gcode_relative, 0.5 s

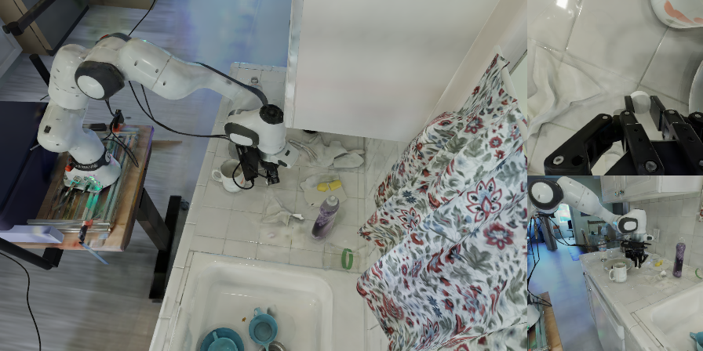R 680 -98 264, 1 0 -100, -31 95 0, 24. Camera 683 -743 1308, -2 53 -84, 100 4 0

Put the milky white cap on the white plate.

G91 G1 X0.3 Y0.0 Z-0.1 A0.1 B-0.1 C0.0 S0.1
